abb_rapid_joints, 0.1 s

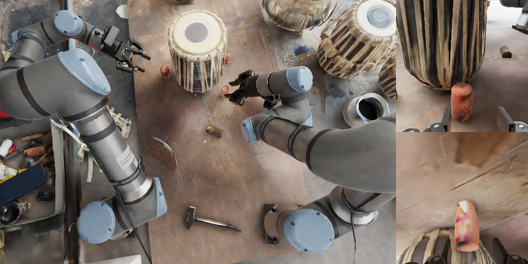R joints -66 -110 -133 2 117 142, 489 -98 78, 22 59 -77, -94 35 0, 52. L joints -64 -134 -78 -118 48 -202, 591 240 81, -29 -88 -37, -95 31 1, 56. Camera 74 0 989, 26 2 -97, 3 -100 -1
T_ROB_R: MoveAbsJ [-65.6,-110.0,-132.7,2.5,116.6,141.5], vmax, fine, tool0;
T_ROB_R: g_MoveTo 51.6;
T_ROB_L: MoveAbsJ [-64.3,-133.8,-77.9,-118.4,48.0,-201.8], vmax, fine, tool0;
T_ROB_L: g_MoveTo 56.3;

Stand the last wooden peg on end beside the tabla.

T_ROB_R: MoveAbsJ [-53.5,-96.7,-129.3,-26.2,99.0,149.1], vmax, fine, tool0;
T_ROB_R: g_MoveTo 63.9;
T_ROB_L: MoveAbsJ [-56.5,-124.3,-82.1,-118.5,52.3,-204.2], vmax, fine, tool0;
T_ROB_L: g_MoveTo 56.9;
